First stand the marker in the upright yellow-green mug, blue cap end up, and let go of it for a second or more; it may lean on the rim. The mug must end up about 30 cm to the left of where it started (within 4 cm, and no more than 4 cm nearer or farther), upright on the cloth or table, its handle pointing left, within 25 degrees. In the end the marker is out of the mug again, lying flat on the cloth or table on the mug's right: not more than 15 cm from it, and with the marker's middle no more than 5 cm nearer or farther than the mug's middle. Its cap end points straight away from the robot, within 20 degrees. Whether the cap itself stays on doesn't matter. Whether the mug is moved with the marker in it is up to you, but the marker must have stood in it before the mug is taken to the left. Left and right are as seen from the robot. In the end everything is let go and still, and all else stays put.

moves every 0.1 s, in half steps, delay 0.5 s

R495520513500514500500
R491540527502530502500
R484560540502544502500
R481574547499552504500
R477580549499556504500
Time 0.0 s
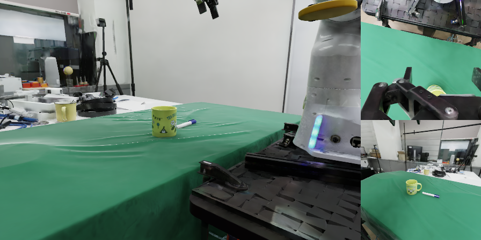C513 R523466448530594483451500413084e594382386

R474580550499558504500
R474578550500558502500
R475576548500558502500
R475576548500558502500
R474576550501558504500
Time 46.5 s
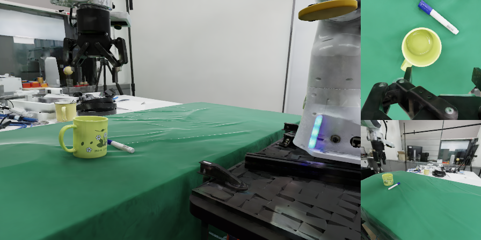C513 R450514403500600500600500492084e554390402

hold
hold
hold
hold
hold
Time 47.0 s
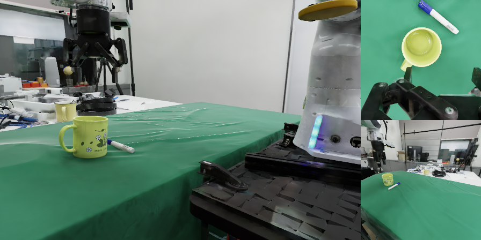C513 R450514403500600500600500492084e554390402

hold
hold
hold
hold
hold
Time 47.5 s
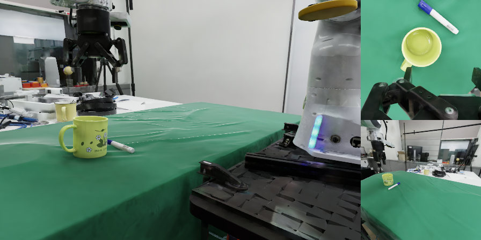C513 R450514403500600500600500492084e554390402

done
